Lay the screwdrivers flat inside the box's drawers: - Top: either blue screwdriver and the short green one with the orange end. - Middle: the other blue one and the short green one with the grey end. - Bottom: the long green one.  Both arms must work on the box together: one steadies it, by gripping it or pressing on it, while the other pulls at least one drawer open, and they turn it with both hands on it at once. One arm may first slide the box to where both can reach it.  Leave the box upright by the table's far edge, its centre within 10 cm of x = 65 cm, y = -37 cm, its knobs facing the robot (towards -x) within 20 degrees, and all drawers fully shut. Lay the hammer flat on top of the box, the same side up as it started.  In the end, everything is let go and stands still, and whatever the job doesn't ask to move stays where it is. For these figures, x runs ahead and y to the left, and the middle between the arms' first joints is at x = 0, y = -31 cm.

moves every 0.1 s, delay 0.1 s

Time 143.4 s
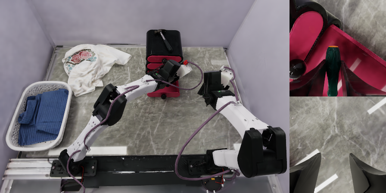C560 R588689367546565561581498442055 L542701400544561565554540426028

L504517502
L502516501
L501516501
L499515499499500500514
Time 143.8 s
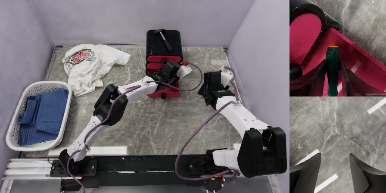C560 R588689367546565561581498442055 L543701401546559566554540427028

L499515499499500501510
L499514499499500501510
L500514498
L499514498
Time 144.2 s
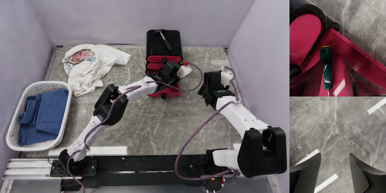C560 R588689367546565561581498442055 L543702401546559567555540427038

L499514498
L500496496
L502478494
L501464494
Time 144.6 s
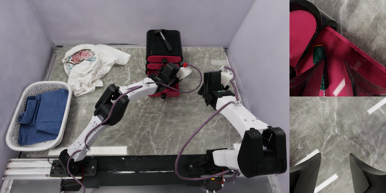C560 R588689367546565561581498442055 L543704401546559566554540426038

L499451496
L497442490
L492441482
L483448472
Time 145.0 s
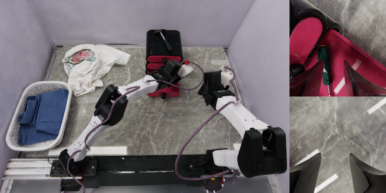C560 R588689367546565561581498442055 L543698399544562565553541426038

L477448467501498498500
R485500500500498500500 L470449473502496496540
R471500500499496501500 L466450483504495494540
R459501499499494501500 L462454493504493493533
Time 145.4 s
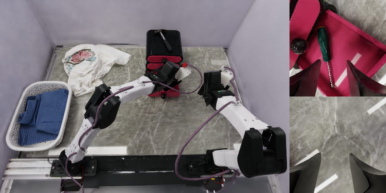C560 R587689367546564561582498442055 L536693390542565563552541424062

R452501498499493501500 L461457498505493493506
R454502495499494500500 L457459503505492494500
R456502493499495500500 L455461504505491494500
R458502492499495500500 L455462502505491494500
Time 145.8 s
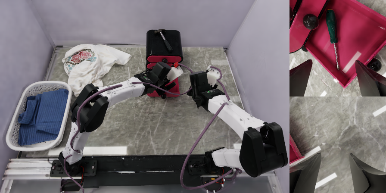C560 R571689368538564567588498452055 L522689386538565566556541428081

R459501491499495500500 L457464499504492494500
R459502489499494499500 L457466497504492494500
R458503488500493499500 L457469495504493494500
R459505487500492498500 L457472493504493495500
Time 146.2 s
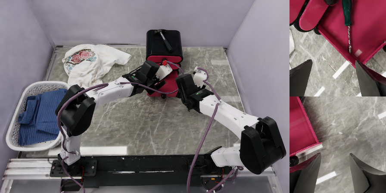C560 R556690365531564570592499460055 L509686385534564568561541432081

R460506487500491498500 L458474492504493495500
R460509489500490499500 L459476491505493495500
R460512492501488499500 L459478490505493495500
R461517499501486500500 L458481489504492495500
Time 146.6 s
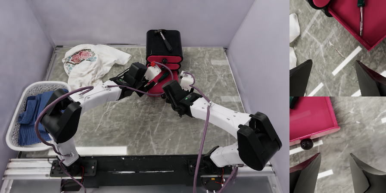C560 R544693361523564573596497472055 L496685381531564570564541435081

R462522505501484500500 L459482489504492495500
R469529512501481500500 L460484488505492495500
R472536516501477499500 L461488486504493496500
R479529524504479499500 L473486492504494496500
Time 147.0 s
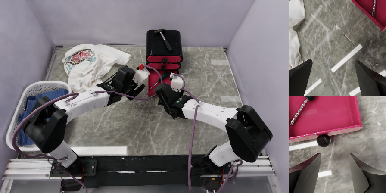C560 R535700364513563577599497486055 L483686375527564572568541439081

R484518535508483500500 L486484498504496496500
R488505544512489501500 L496483503504497496500
R489498546514492501500 L498485503504498496500
R489496546514493501500 L497486502503498497500
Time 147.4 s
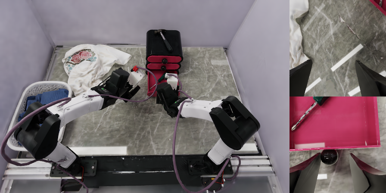C560 R533706374507558581600496494055 L481685375526563574570541441081

R488491549515494502500 L497487502503498497500
R488486553517495503500 L497488501503498497500
R488484554518495503500 L497490501502498498500
R488483554519495503500 L498494501
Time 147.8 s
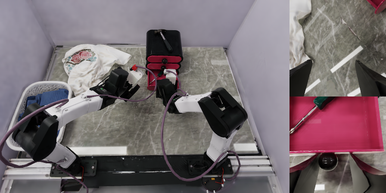C560 R534708388507548587600495495055 L480682375527560576571540443081

R487482554519495503500
R487482553519495503500
R487481553519495502500
R488482546516495502500
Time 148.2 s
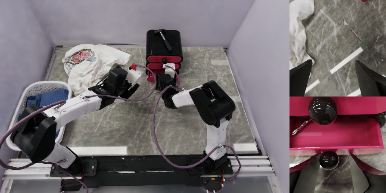C560 R533708403506536593600496495055 L480681375526559576572540444081

R489483539513495502500
R490485528510495502500
R490488521507495502500
R491492517505495501500
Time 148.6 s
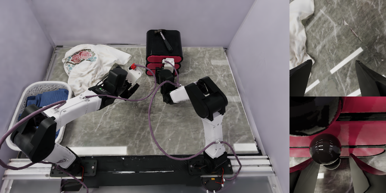C560 R532706411506529596600497495055 L480681375526559576572540444081

R492492518505496502500
R493491516504496502500
R494491513504496502500
R495490510504496502500
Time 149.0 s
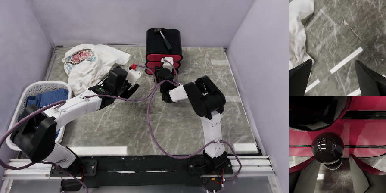C560 R531707414504528596600496496055 L480681375526560576572540444081

R495491509504497502500
R496491497504497502500
R496491484504497502500
R496491471504497502500
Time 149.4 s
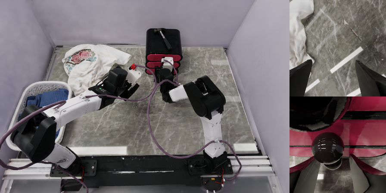C560 R531706413504527596600497497055 L480681375526560576572540444081

R496491460503497501500
R495481458503498502527
R491470460505498503527
R494465462505499503519
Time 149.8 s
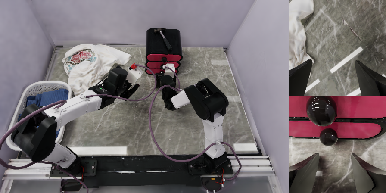C560 R533708403503529596600495498072 L480682375526560576572540443081

R499467463504500503500
R500477472503500503500
R501483473
R502489473
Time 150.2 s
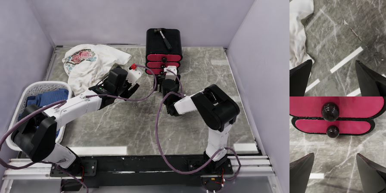C560 R533698394502524597600497499082 L480682375526560576572540443081

R502491471
R500490477
R500492480
R501498480
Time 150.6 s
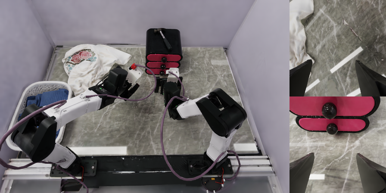C560 R534695390502523597600498499082 L480682375526560576572540443081

R502501478497500500500
R501500479497500500500
R501499480
R502500481
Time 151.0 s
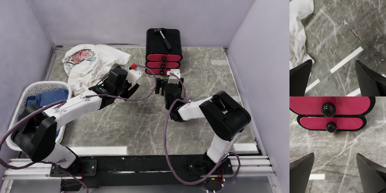C560 R534694387502522597600498498082 L480682375526560576572540443081

R502502480497499500500
R501504482497499500500
R500504485497499500500
R499505488497499500500
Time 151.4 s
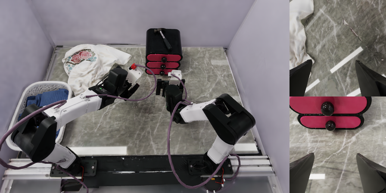C560 R535692384503522597600498498082 L480682375526560576572540443081

R499505489497499500500
R499505489
R499504489
R499503491
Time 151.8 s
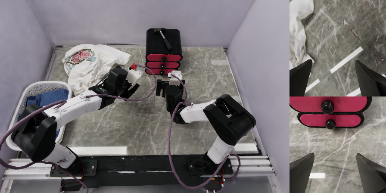C560 R535693383502524597600498498082 L480682375526560576572540443081

R499503494
R500502497
R501503499
R501501500
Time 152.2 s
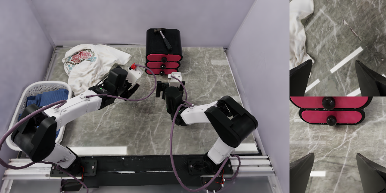C560 R535694381502525597600498499082 L480682375526560576572540443081

hold
hold
hold
hold
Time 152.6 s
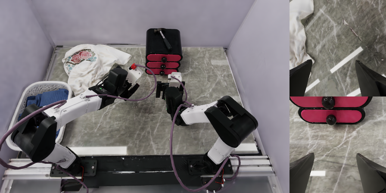C560 R535694381502525597600498499082 L480682375526560576572540443081

hold
hold
hold
hold
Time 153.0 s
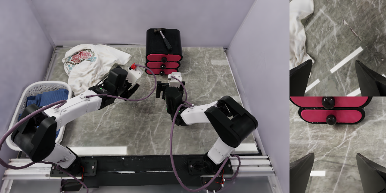C560 R535694381502525597600498499082 L480682375526560576572540443081

hold
hold
hold
hold
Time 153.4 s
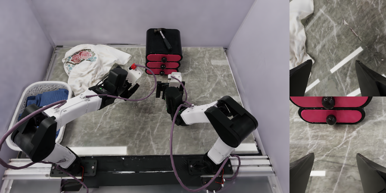C560 R535694381502525597600498499082 L480682375526560576572540443081

done
